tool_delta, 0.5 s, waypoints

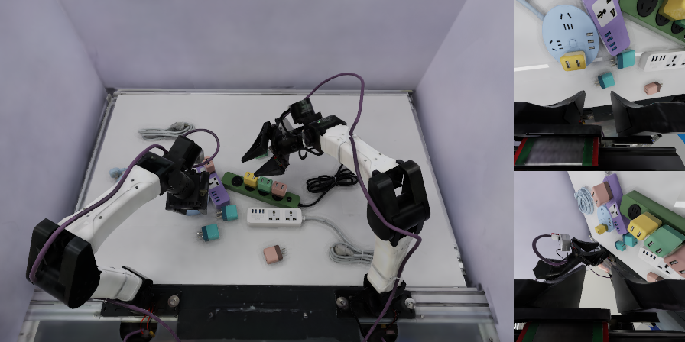R -16 755 483, -84 55 1, 53 81 -25, 52. L -176 829 387, 14 96 24, 99 -13 -7, 56. Camera 934, -1 85 52, 100 1 0

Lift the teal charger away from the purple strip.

R500500500500500500499 L479513510482502578507
